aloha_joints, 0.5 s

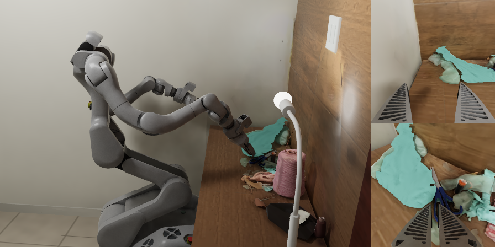R joints -50 -22 -19 -86 10 -71 27, 460 -170 49, 57 29 -77, 45 -89 -1, 16. L joints 96 10 -8 -138 -5 60 -13, 345 247 148, 91 -13 -40, -16 -99 -3, 118. Base. Camera -65 -1762 805, 12 93 -34, 99 -12 0
[1.679, 0.166, -0.142, -2.408, -0.088, 1.043, -0.227, 0.99, -0.873, -0.393, -0.333, -1.506, 0.171, -1.234, 0.469, 0.13, 0.000, 0.000, 0.000]

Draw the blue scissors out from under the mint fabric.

[1.679, 0.166, -0.142, -2.408, -0.088, 1.043, -0.227, 0.99, -0.865, -0.387, -0.347, -1.458, 0.171, -1.189, 0.474, 0.13, 0.000, 0.000, 0.000]
